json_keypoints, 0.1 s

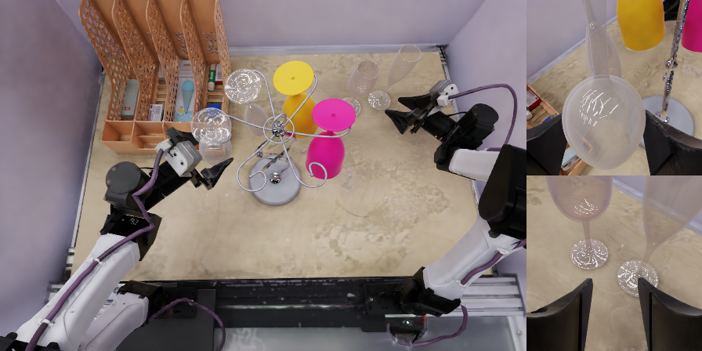R 497 -336 92, 75 66 -10, 66 -74 8, 47. L 327 134 223, 63 -77 -4, -77 -62 -16, 69. Camera 74 32 801, 31 1 -95, -2 -100 -1
{"right": {"points": [407.5, -414.5, 104.3, 475.0, -310.9, 89.2, 519.3, -360.4, 94.8]}, "left": {"points": [250.4, 226.2, 228.6, 292.5, 106.0, 216.1, 360.7, 161.3, 230.2]}}

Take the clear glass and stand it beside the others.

{"right": {"points": [392.2, -407.6, 139.2, 454.0, -300.3, 126.1, 499.8, -345.1, 143.6]}, "left": {"points": [267.7, 223.2, 238.2, 325.4, 115.5, 230.1, 362.1, 145.3, 238.3]}}
